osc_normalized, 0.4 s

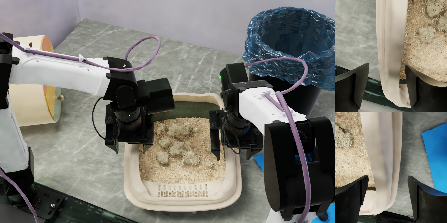R 263 -152 93, 30 11 -95, 39 -92 2, 70. L 182 90 99, 30 17 -94, 39 -92 -5, 60. Camera -368 -250 903, 63 27 -73, 38 -92 -2

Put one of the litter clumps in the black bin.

[0.004, -0.009, 0.003, -0.002, 0.000, -0.014, -1.00, -0.004, 0.002, 0.003, 0.000, 0.008, -0.001, -0.38]
